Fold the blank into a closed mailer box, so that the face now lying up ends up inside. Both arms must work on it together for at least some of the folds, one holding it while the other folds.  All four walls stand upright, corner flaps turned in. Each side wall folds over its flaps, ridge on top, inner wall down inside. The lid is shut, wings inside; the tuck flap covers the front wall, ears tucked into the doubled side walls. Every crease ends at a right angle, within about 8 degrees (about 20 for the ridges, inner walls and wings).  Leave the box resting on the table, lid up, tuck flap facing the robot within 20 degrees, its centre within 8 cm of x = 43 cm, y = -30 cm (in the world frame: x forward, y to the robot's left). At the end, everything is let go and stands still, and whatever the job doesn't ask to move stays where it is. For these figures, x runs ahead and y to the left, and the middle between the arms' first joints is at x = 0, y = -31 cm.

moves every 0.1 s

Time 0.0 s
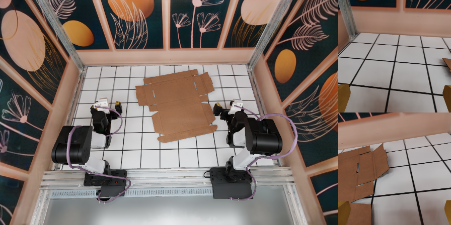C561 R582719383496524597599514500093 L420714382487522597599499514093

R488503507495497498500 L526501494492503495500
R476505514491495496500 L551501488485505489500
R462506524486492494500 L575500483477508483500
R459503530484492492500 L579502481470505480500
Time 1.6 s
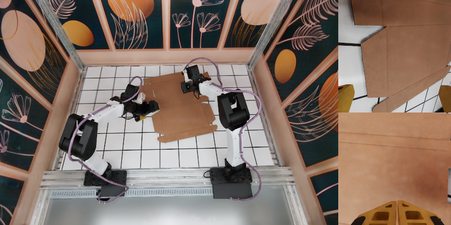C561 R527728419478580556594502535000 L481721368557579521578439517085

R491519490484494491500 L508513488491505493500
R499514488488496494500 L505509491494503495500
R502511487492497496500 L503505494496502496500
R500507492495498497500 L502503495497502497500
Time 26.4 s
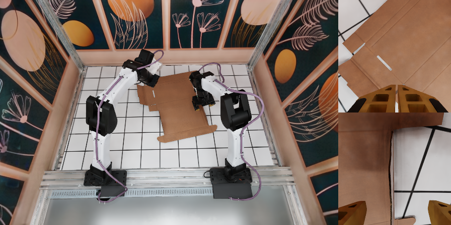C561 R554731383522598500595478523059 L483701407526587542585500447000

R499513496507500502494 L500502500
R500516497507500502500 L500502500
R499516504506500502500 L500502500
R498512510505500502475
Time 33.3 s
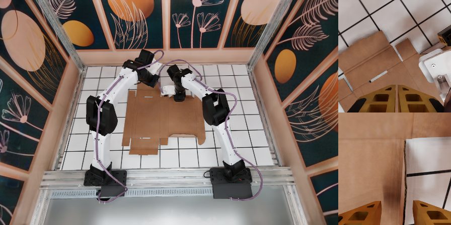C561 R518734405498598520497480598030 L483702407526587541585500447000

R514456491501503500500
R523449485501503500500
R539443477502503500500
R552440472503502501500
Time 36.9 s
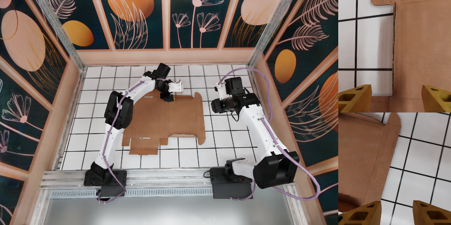C561 R563696366487587547596500527030 L511727404550585519500521402049

hold
hold
hold
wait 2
L509510505499501500500
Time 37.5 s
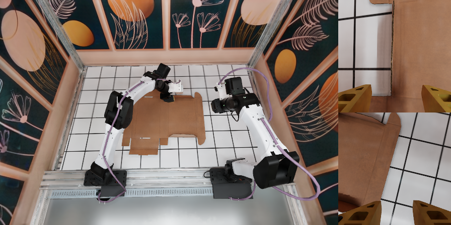C561 R563696366487587547596500527030 L510728403550585518500521402049

L518522509
L521524511
L519515507
L516500507
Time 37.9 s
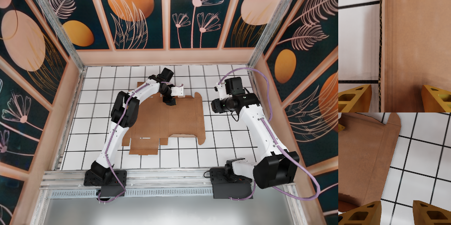C561 R563696366487587547596500527030 L514740404548587513498516401049

L512488509504500497480
L509485510504499497480
L507488508503499498489
L506489507503499498500
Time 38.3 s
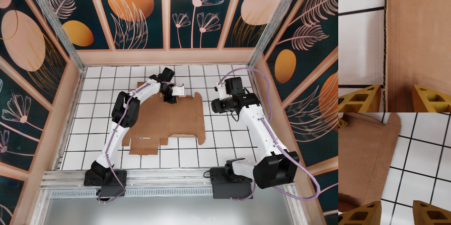C561 R563696366487587547596500527030 L515739405548586515498518402030

L506489507502499498500
L506490506
L505492505502499499470
L502496501500499500470
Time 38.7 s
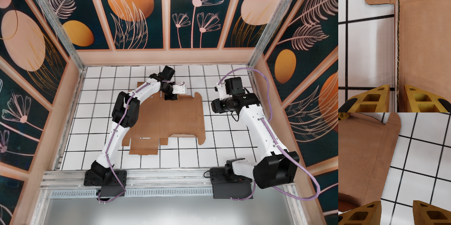C561 R563696366487587547596500527030 L516736407550585517498520402007

L501500499499500500488
hold
hold
L499500498
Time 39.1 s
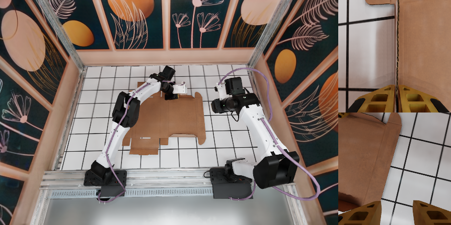C561 R563697366487587547596500527030 L517736407550585517499520402001

L499500498
L499500498
hold
hold
L496496504500496500499
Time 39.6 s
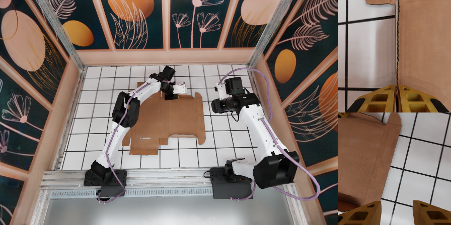C561 R563697366487587547596500527030 L517736407550585517499520402001

L492493509500492500499
L484493519500485500499
L477493528501479501499
L470493534502474501499
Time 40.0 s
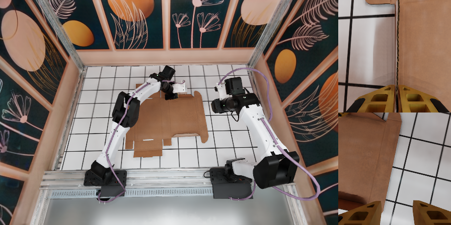C561 R563697366487587547596500527030 L516736408548586519508517402001

L463493541503471501499
L458493543504469501499
L456493543505468502499
L455493540505468502499
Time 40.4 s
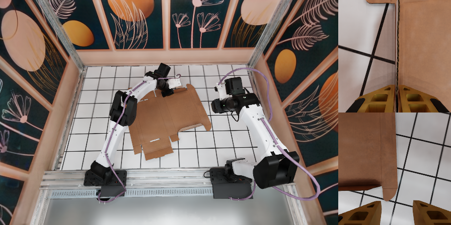C561 R563697366487587547596500527030 L507736416542586528532515406002

L455493537505469502498
L464493529505476502498
L465494525506477502498
L467493522506478502498
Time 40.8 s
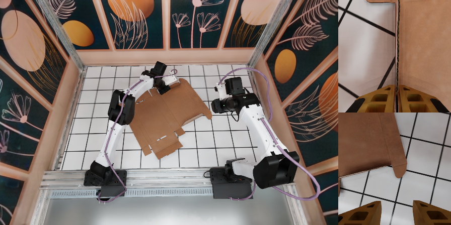C561 R563697366487587547596500527030 L500736422535586536550515415002

L467493521505479502498
L467493518505482503498
L466493517504483503498
L466494516504484504498
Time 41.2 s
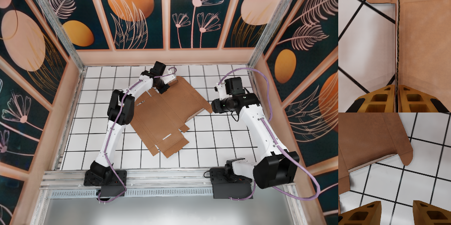C561 R563697366487587547596500527030 L498736424531586540560515421002

L466493515504484504498
L466494514504485504498
L466494513504485504498
L466494513504485504498
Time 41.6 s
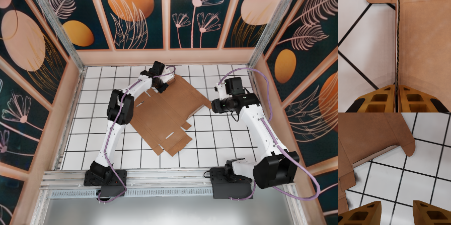C561 R563697366487587547596500527030 L495736426528586543566515426002

L467493512504486504498
L469493511504488505498
L471493510504490505498
L473494509504492505498
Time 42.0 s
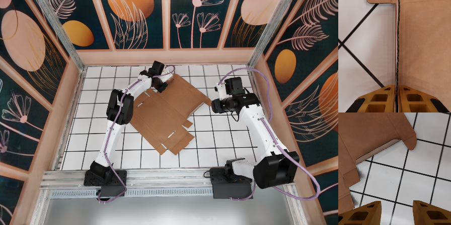C561 R563697366487587547596500527030 L494736427526586544569515430002

L474494508504493505498
L474494508504493505498
L477494508503494504498
L484494507503496503498
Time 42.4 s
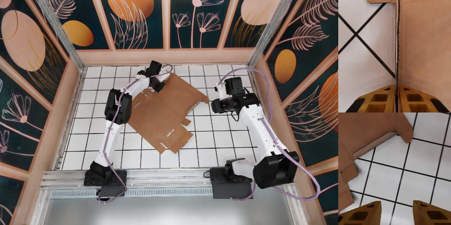C561 R563697366487587547596500527030 L487736428520586547573519434002

L494494503502498501498
L503494500
L507494499
L507494499
